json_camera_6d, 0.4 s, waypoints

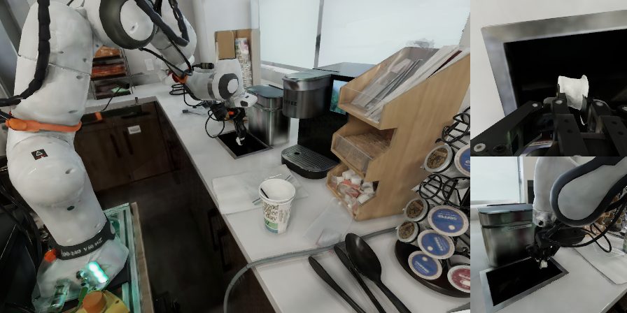R 30 -72 1022, 17 83 53, -26 -48 84, 19. Camera 480, -8 -87 -49
{"arm": {"position": [0.030, -0.072, 1.022], "rotation": [-0.951, 0.277, -0.134, -0.258, -0.477, 0.840], "gripper": 0.019}}

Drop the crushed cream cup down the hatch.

{"arm": {"position": [0.035, -0.070, 1.028], "rotation": [-0.953, 0.277, -0.122, -0.244, -0.463, 0.852], "gripper": 0.000}}
